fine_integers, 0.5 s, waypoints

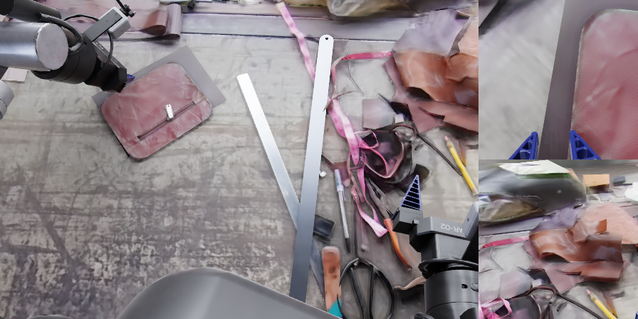R 434 -215 200, 95 15 -29, 16 -99 0, 103. L 506 399 28, 49 -21 -85, -40 -92 0, 23. Camera 129 1 861, 33 13 -94, 37 -93 0
43434,-21507,19959,-24385,-1986,-18140,10340,50647,39874,2817,28572,-5908,8236,2322

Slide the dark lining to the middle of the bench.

43434,-21507,19959,-24385,-1986,-18140,10340,52343,40074,2057,28487,-5689,8576,2233
